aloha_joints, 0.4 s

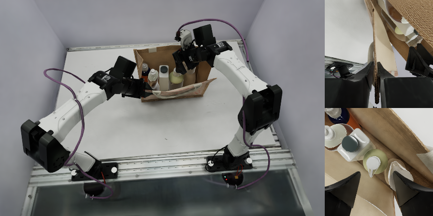R joints 19 100 92 -39 -17 -15, 417 -119 206, 52 50 -70, 66 -75 -4, 68. L joints -36 84 75 -47 7 -108, 283 36 208, 37 -43 -82, 84 -23 50, 6. Camera -142 7 866, 46 -3 -89, -7 -100 -1
[-0.622, 1.469, 1.309, -0.823, 0.123, -1.884, 0.07, 0.326, 1.742, 1.611, -0.685, -0.299, -0.262, 0.77]

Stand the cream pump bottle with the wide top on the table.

[-0.626, 1.440, 1.303, -0.818, 0.103, -1.880, 0.00, 0.225, 1.730, 1.583, -0.612, -0.307, -0.283, 0.75]
